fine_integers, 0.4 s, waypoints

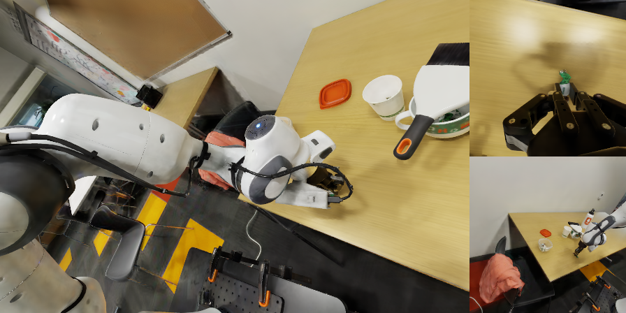R 449 -235 20, -1 0 -100, 7 100 0, 19. Camera 214 -519 636, 38 71 -59, 25 -69 -67
44899,-23533,1981,-1053,-31265,-30,1901

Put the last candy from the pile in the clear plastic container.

56031,-12963,10215,6851,-30609,-34,0
